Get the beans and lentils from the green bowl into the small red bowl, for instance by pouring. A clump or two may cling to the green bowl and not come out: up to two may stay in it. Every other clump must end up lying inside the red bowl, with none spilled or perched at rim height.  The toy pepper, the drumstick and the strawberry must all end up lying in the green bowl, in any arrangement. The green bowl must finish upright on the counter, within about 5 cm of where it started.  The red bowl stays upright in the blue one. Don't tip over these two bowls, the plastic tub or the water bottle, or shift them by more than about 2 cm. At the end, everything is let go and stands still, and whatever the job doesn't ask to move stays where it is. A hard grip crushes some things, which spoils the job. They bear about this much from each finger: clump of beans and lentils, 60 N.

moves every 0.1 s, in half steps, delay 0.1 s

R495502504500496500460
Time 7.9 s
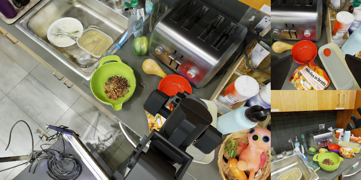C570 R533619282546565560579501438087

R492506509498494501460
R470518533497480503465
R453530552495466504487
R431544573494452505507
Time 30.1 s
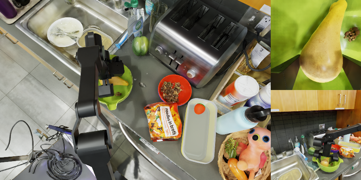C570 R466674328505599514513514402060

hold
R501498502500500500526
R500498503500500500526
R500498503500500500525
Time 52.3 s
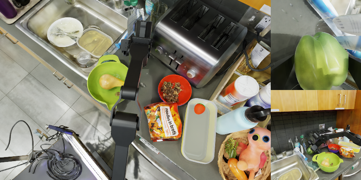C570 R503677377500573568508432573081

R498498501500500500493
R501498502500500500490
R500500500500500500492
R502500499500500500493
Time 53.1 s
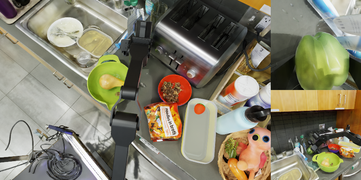C570 R503677377500573568508432573076

R499494498
R495488497500498500490
R485468489499492498490
R478450479497488497490
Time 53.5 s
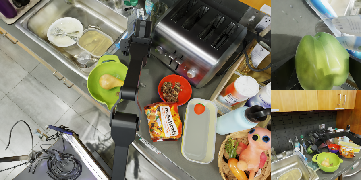C570 R502675376500573568507432573075

R463424458492476494490
R453408440488466492490
R452418417482468497504
R451434403478478505500
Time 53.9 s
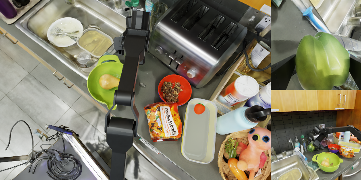C570 R495659367490577562491437577074

R452466386469496513500
R453488378462510516490
R447498377454520520490
R443504378448526522490
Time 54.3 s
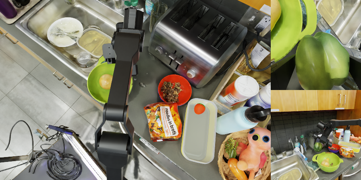C570 R485651345482588544496455589075

R443522384449530519504
R442540387450530515500
R457558414462524511500
R471562441474518506490
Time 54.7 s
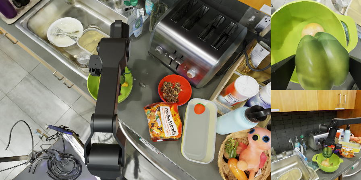C570 R474655322478596516518488598074

R486554470486508502490
R493542488493504501490
R497528497498502501504
R497528497
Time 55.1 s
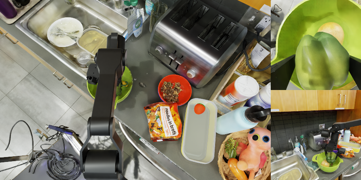C570 R471662316477597511524495597074

R497522497
R499518496494498499490
R499518496
R497518497
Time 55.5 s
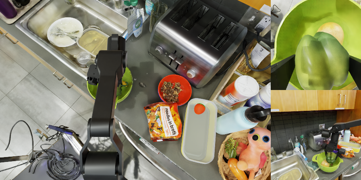C570 R471663316476596512524494597075

R497516497497500500504
R499516496
R499516496494500499490
R497518497
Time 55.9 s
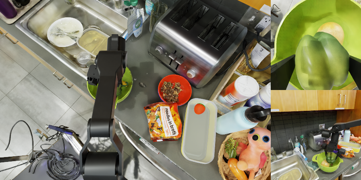C570 R471663316477596512524494597075

R497518497
R497516497497500500504
R497516497
R497516497494500499490
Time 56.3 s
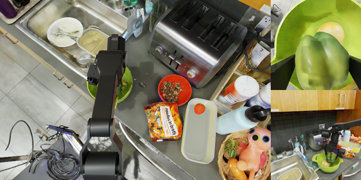C570 R471663316477597512524494597075

R497516497
R497516497
R497516497497498500504
R499516496
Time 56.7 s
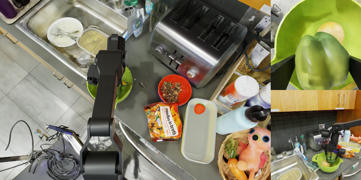C570 R471663316477597512524494597074

R499516496496500501490
R497516497
R497516497
R497516497496498498504
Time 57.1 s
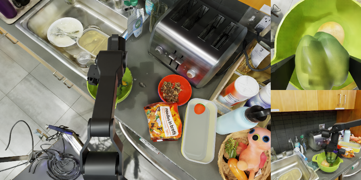C570 R471663316477597512525494597075

R499500498499498498500
R500484500500498500500
R499490496494484484490
R498500491489470468490
